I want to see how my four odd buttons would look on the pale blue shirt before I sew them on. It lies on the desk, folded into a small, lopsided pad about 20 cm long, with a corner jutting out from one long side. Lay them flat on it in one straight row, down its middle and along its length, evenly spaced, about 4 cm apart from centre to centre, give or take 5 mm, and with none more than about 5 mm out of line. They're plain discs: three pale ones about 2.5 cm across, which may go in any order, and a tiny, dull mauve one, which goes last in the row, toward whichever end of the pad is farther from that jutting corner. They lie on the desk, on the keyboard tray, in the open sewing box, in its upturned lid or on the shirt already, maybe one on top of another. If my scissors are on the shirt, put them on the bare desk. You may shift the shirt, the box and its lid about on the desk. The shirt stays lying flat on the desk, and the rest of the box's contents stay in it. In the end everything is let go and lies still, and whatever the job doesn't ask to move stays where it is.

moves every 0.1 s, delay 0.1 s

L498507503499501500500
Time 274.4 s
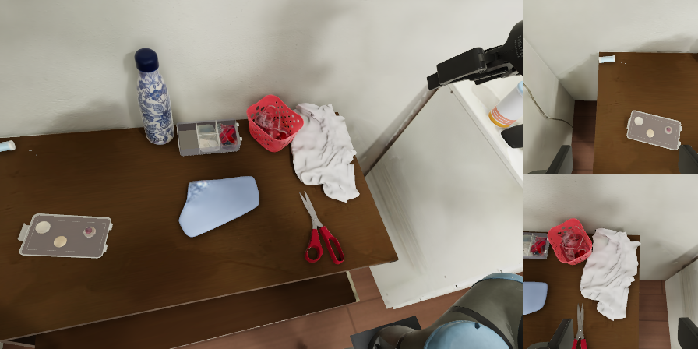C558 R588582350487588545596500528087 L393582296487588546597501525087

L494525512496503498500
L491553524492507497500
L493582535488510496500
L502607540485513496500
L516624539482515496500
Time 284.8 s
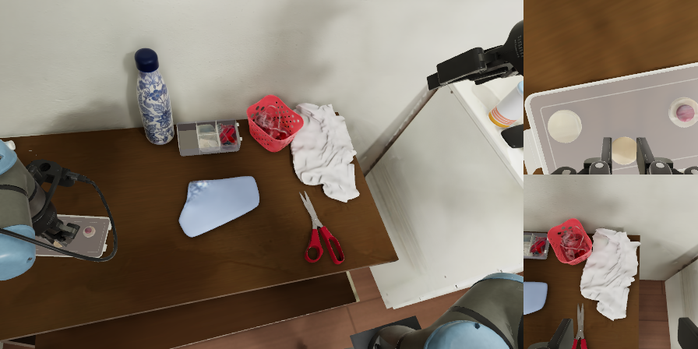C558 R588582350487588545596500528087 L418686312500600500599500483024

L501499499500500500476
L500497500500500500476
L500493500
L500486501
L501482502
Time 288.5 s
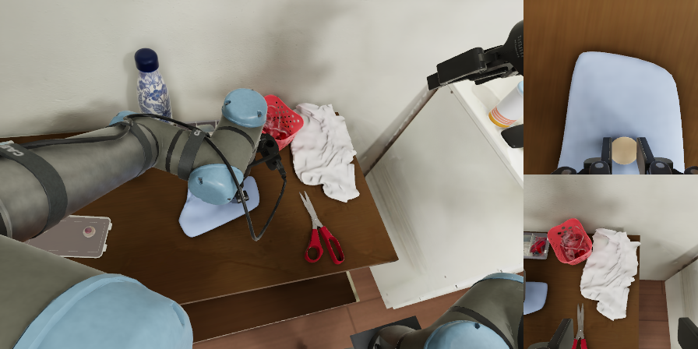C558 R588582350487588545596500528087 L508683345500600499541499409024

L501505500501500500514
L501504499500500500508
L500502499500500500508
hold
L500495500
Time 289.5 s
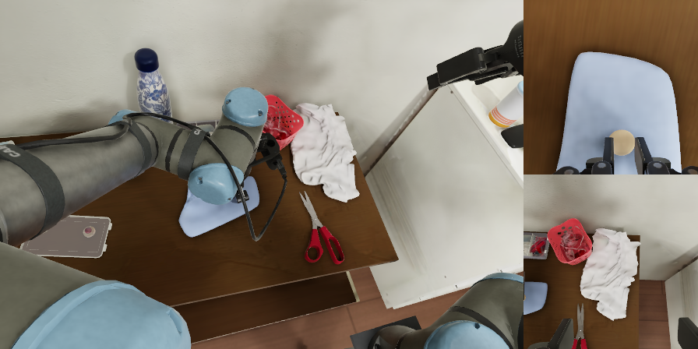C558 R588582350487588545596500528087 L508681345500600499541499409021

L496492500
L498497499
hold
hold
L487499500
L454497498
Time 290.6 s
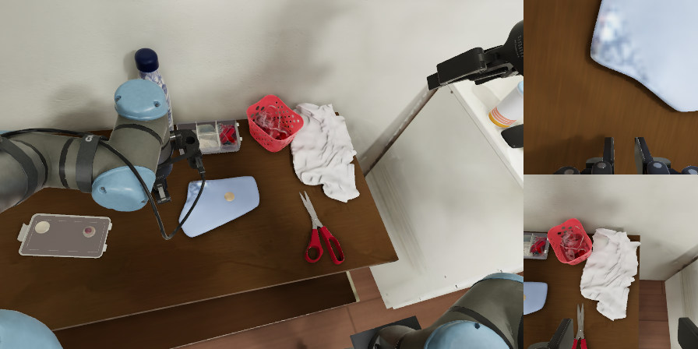C558 R588582350487588545596500528087 L461678337500600499541499409021

L416504445
L449503461
L478501482
L495500496
hold
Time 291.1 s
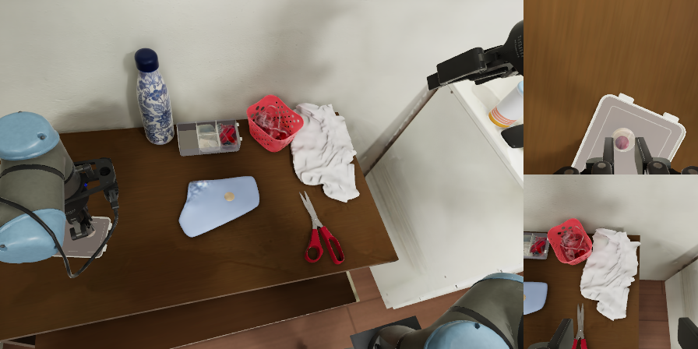C558 R588582350487588545596500528087 L432679319500600499541499409021

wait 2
L499502500
L498504499
L497506498
L498505498
L498505499
L499504499
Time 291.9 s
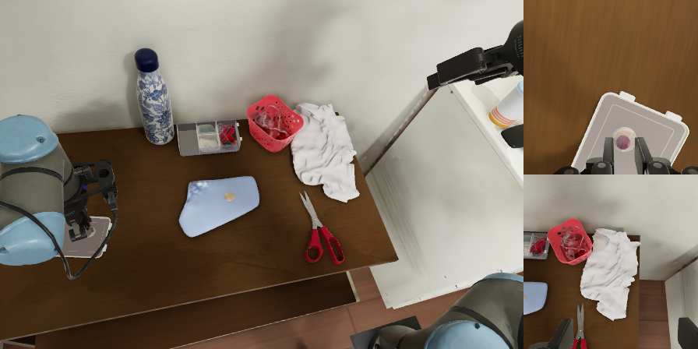C558 R588582350487588545596500528087 L432680319500600500541500409021

L499505499
L499504499
L499504499
L499504499
L500504499
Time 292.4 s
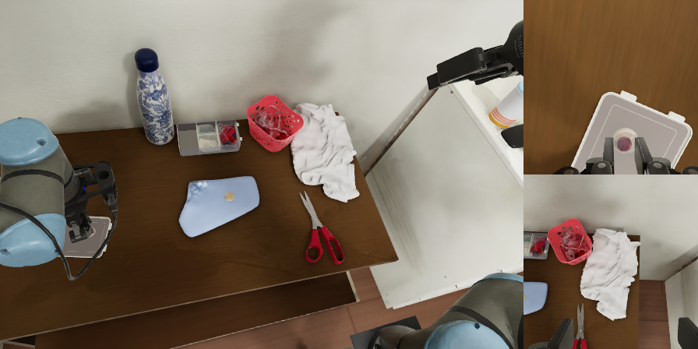C558 R588582350487588545596500528087 L431682319500600500541500409021

L500504499
L500504499
L500504499
L500504499
L500503499
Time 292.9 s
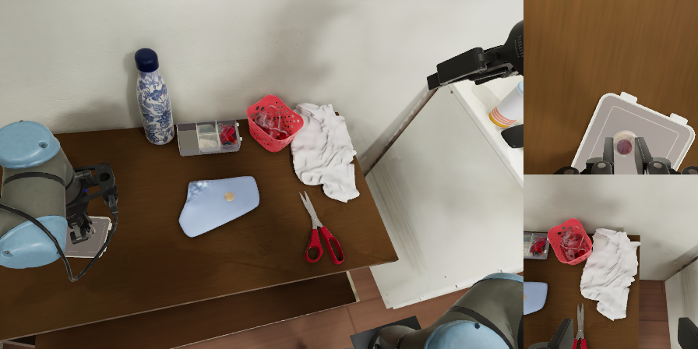C558 R588582350487588545596500528087 L431683319500600500541500409021

L500503499
L499503500
L499504500
L500504500
L500502499
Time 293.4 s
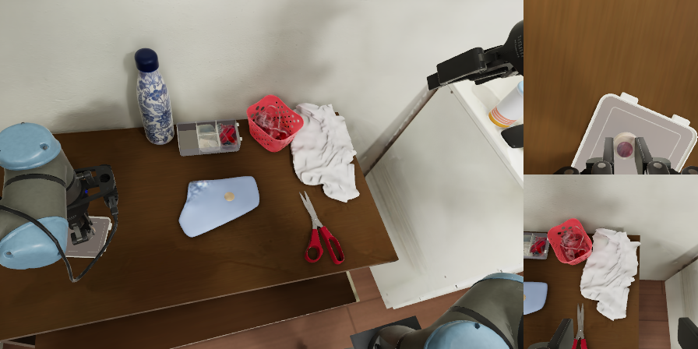C558 R588582350487588545596500528087 L431685319500600500541500409021

hold
hold
hold
hold
L500500500500500500478
L500500500500500500478
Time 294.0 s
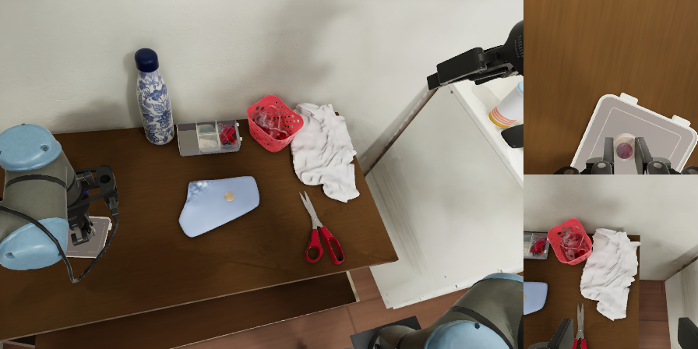C558 R588582350487588545596500528087 L431685318500600500541500409020

L500500500500500500480
L500500500500500500487
L500500500500500500487
L500500500500500500487
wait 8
L500493500
L500486500
L500485501
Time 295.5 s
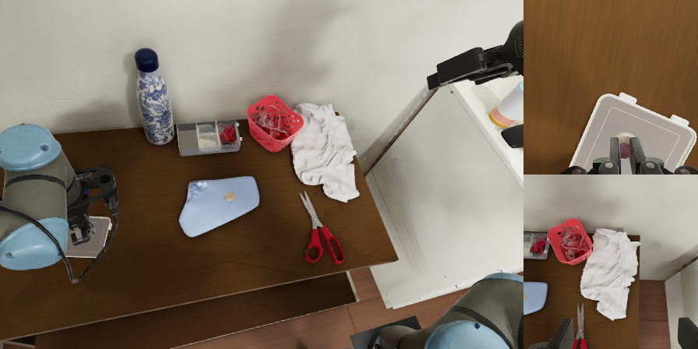C558 R588582350487588545596500528087 L431684318500600499541499409012

L501489502
L503492502
L504491503
L503494503
L501497502
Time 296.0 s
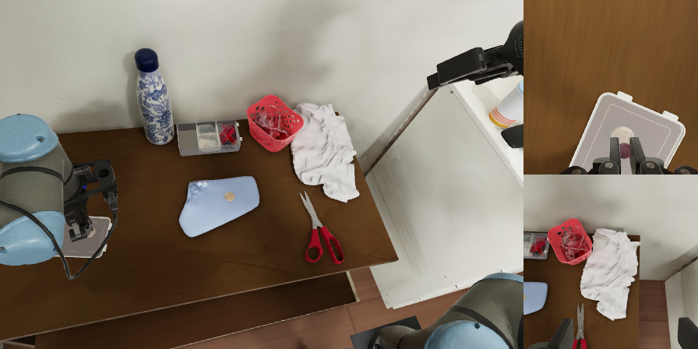C558 R588582350487588545596500528087 L432679319500600499541499409012

hold
hold
L507499507
L524497524
L551495545
L581494561
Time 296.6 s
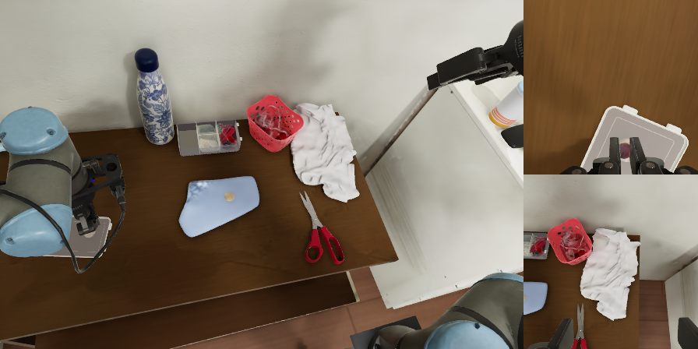C558 R588582350487588545596500528087 L437678324500600500541500409012

L609496564
L631499558
L641503542
L637505525
L616506511
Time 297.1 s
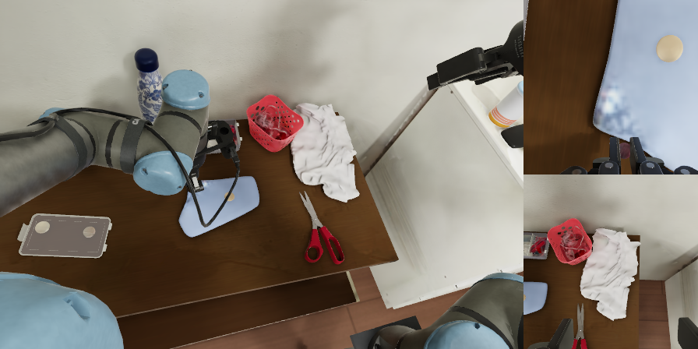C558 R588582350487588545596500528087 L490677348500600500541500409012

L577505502
L536504499
L509502499
hold
hold
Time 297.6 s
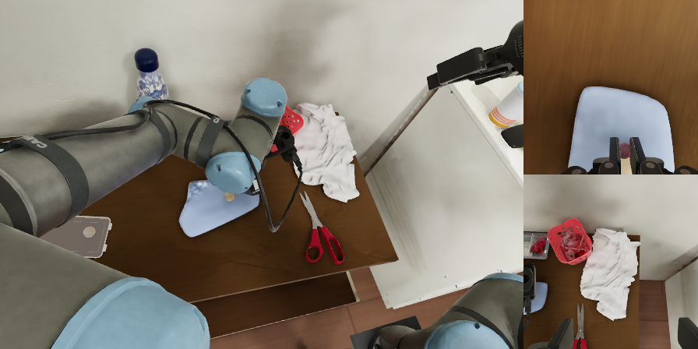C558 R588582350487588545596500528087 L515679349500600500541500409012

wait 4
L502504502
L504507503
L505507503
L503507502
L502507502
L501507501
L501506500
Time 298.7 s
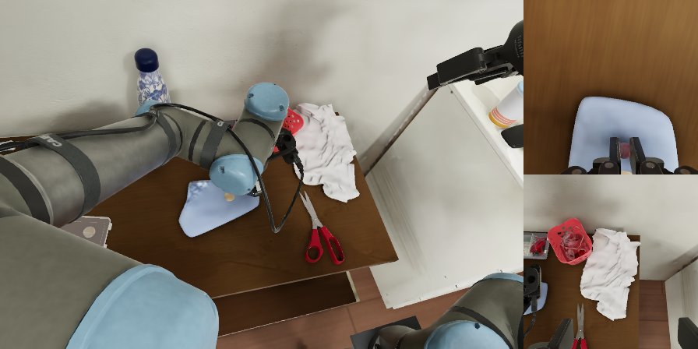C558 R588582350487588545596500528087 L517682350500600499541499409012

L500505500
L500505499500500500514
L500504499500500500508
L500503500500500500508
L500502500
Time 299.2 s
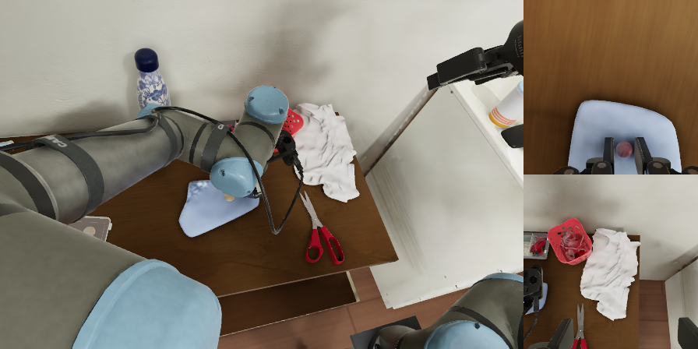C558 R588582350487588545596500528087 L517684350500600500541500409021

L499496499
L499490500
L499487499500500500511
L498488500501500500511
L496490499501500500510
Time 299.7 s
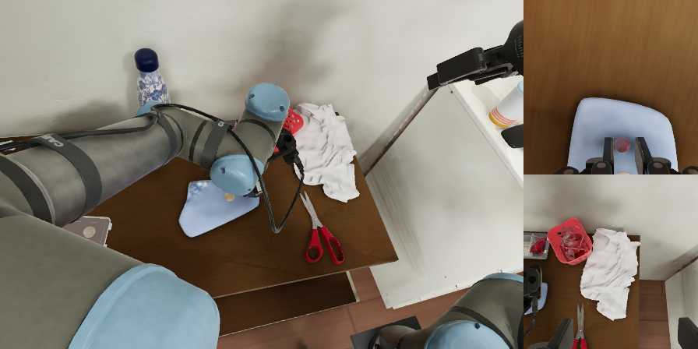C558 R588582350487588545596500528087 L517682349500600499541499409026

L495490499
L496493500
L497496500
L498499500
L498499500
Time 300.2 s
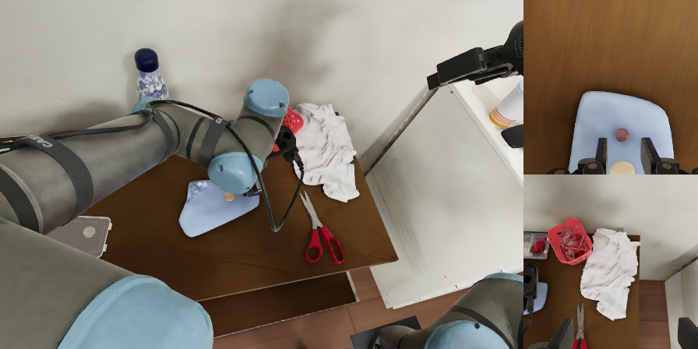C558 R588582350487588545596500528087 L516679349500600500541500409031

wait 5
L488499501
L456497500
L414495496
L377495485
L360497469
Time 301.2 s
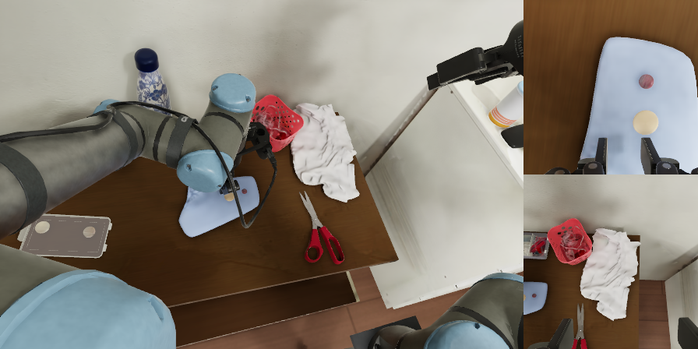C558 R588582350487588545596500528087 L496678349500600500541500409031

L359499452
L374502439
L397504434
L426506440
L456504459
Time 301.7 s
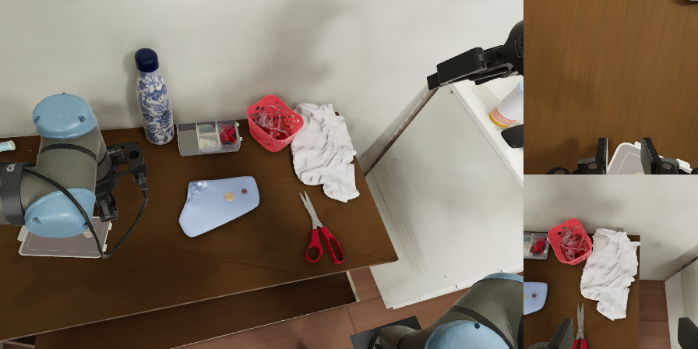C558 R588582350487588545596500528087 L440678326500600500541500409031

L482503482
L496501496
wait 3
L500504500
L499508499
L499511499
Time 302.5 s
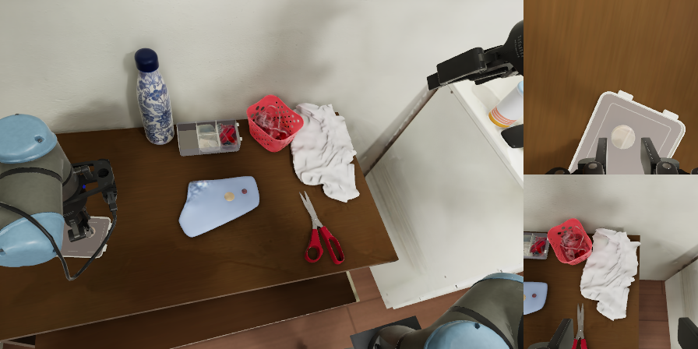C558 R588582350487588545596500528087 L432679318500600500541500409031

L499512498
L499512499
L499512499
L500509500
L500507500
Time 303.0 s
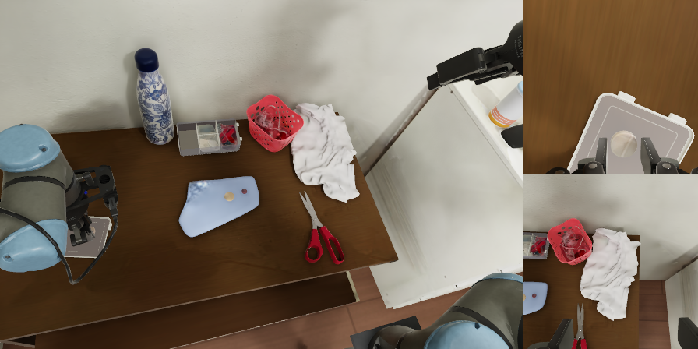C558 R588582350487588545596500528087 L431684318500600500541500409031

L500505500
L500504500
L500503500499500500468
L500502500499500500468
L500501500500500500470
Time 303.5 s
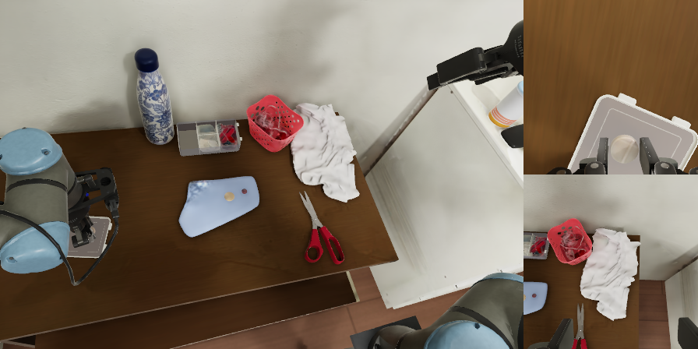C558 R588582350487588545596500528087 L431686318500600500541500409026

L500500500500500500477
L500500500500500500477
L501500500500500500477
L500493500
L500486500
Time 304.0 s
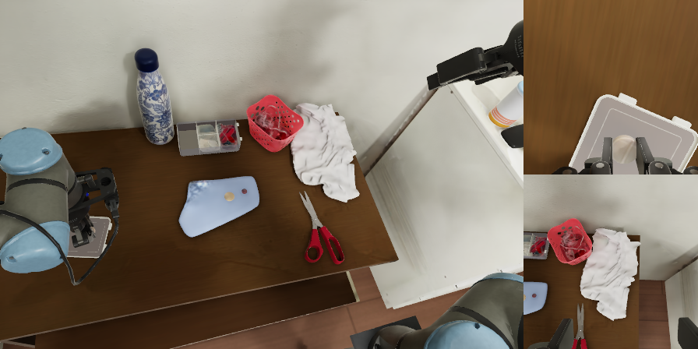C558 R588582350487588545596500528087 L431686318500600500541500409023

L501483500
L502486502
L504489503
L506489503
L505492503
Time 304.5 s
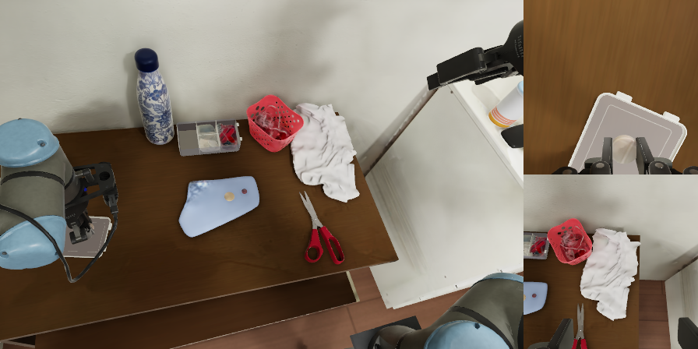C558 R588582350487588545596500528087 L432681318500600500541500409023

L502495501
L500498501
hold
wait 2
L506499506
L525498519
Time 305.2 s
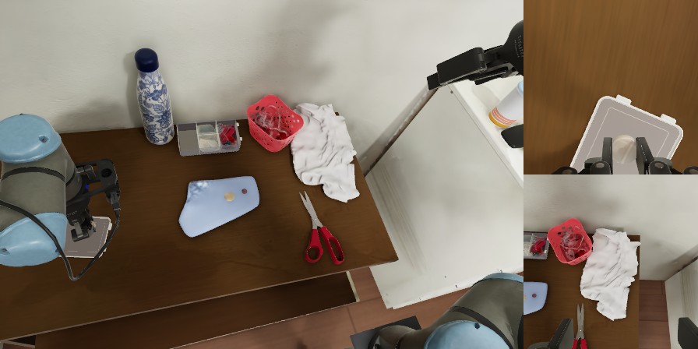C558 R588582350487588545596500528087 L433679319500600500541500409023

L553497536
L581497547
L603499548
L616501540
L617503528
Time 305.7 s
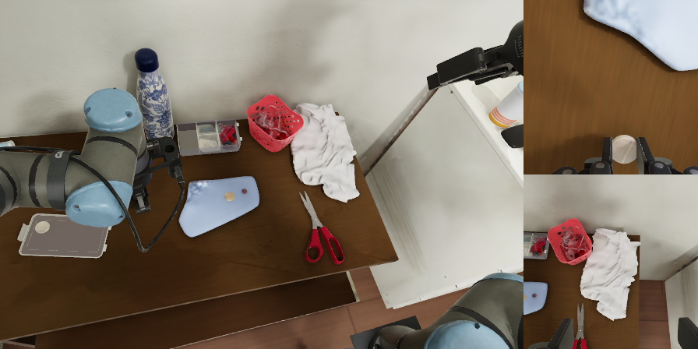C558 R588582350487588545596500528087 L464678335500600501541500409023

L601503515
L568503506
L532502501
L508502499
hold
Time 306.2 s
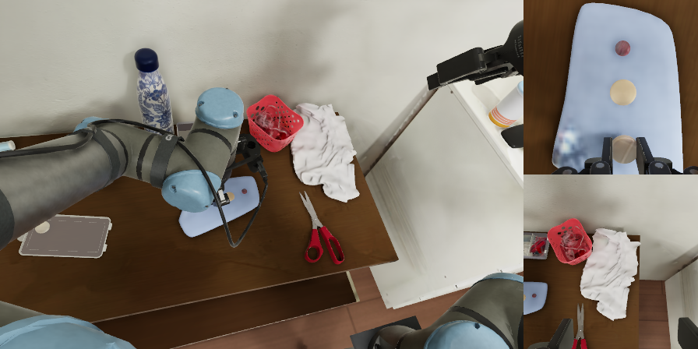C558 R588582350487588545596500528087 L497678341500600500541500409023

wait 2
L502505500
L504508501
L504507501
L502507502
L501507502
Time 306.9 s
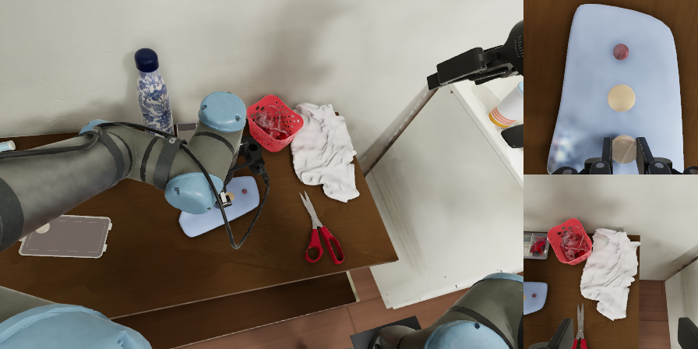C558 R588582350487588545596500528087 L499680341500600500541500409023

L501507501
L501505500
L500505500
L500505500499500500514
L500504499499500500511
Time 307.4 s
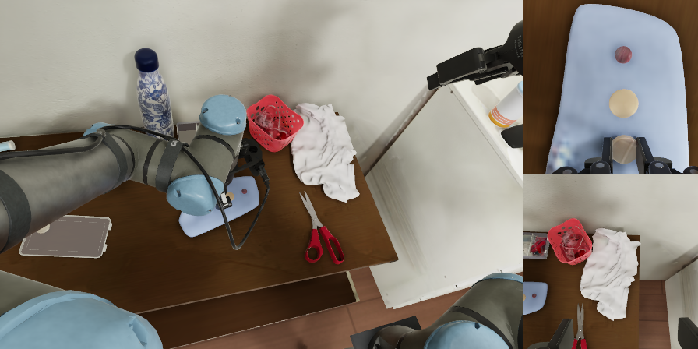C558 R588582350487588545596500528087 L499683341500600500541500409023

L500502499500500500511
L500501500
L500496500
L500490500
L499488500
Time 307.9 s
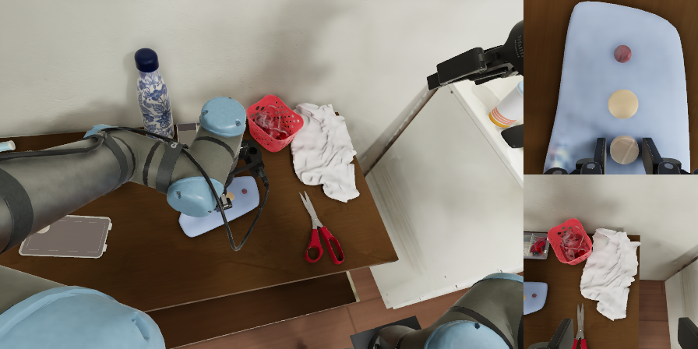C558 R588582350487588545596500528087 L499683341500600500541500409034

L498489501
L497491501
L495491500
L496493501
L498496501
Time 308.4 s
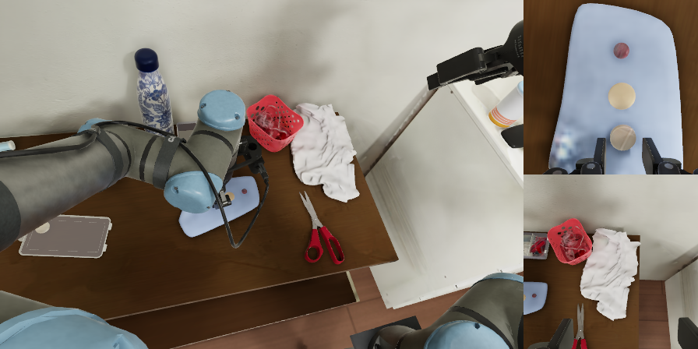C558 R588582350487588545596500528087 L498679341500600500541500409034

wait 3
L496499501
L485499502500502500500
L469499503500504500500
L452499504500506500500
L439498503500506500500
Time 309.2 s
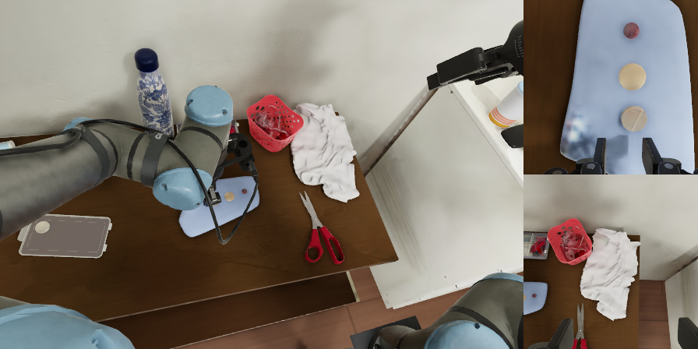C558 R588582350487588545596500528087 L491679342500600500538500408034

L429498501500508500500
L422498496500509499500
L416499491500510499500
L415499485500510500500
L416500480500510500500
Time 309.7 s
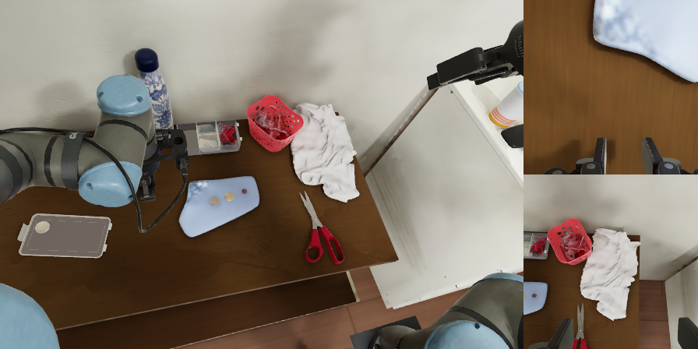C558 R588582350487588545596500528087 L457678341501600500526500403034

L419500475500510500500
L424501471500510500500
L432501469500510500500
L440502469500509500500
L450501471500508500500
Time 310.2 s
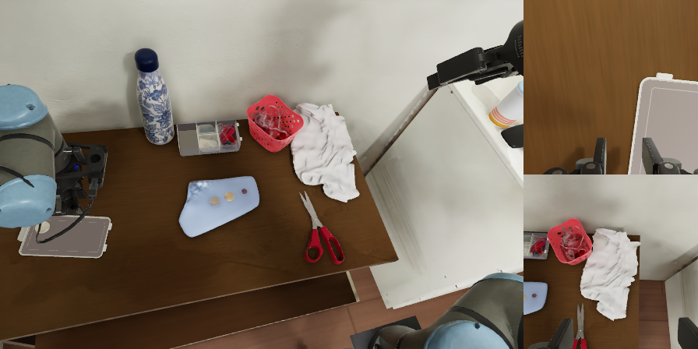C558 R588582350487588545596500528087 L423678329500600499510499401034

L461502474501506500500
L472501480501505500500
L483501487
L493500494
L498500498
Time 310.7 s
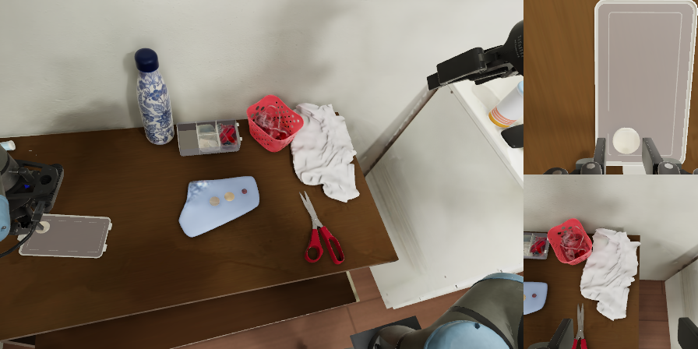C558 R588582350487588545596500528087 L408679320500600500502500400034

hold
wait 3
L499503499
L498505499
L497507498
L499505499
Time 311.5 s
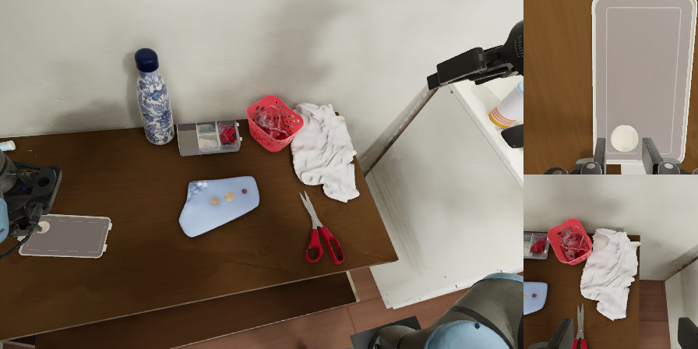C558 R588582350487588545596500528087 L407680320500600500502500400034

L499506498
L499506499
L499507499
L499506499
L500504499
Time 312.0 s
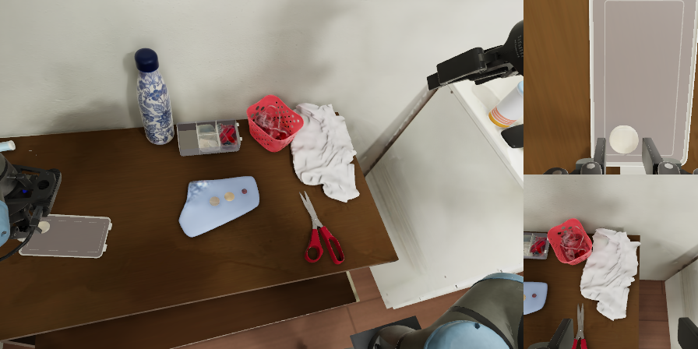C558 R588582350487588545596500528087 L406682320500600500502500400034

L500504499
L500504499
L500505499
L500505499
L500504500
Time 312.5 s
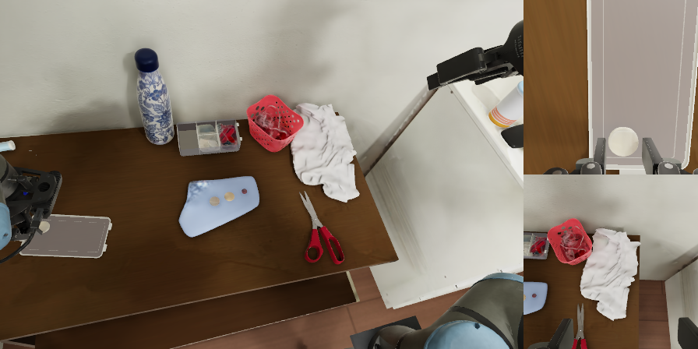C558 R588582350487588545596500528087 L406683319500600500502500400034

L500504499
L500503499
L500504499
L500504500
L500504500
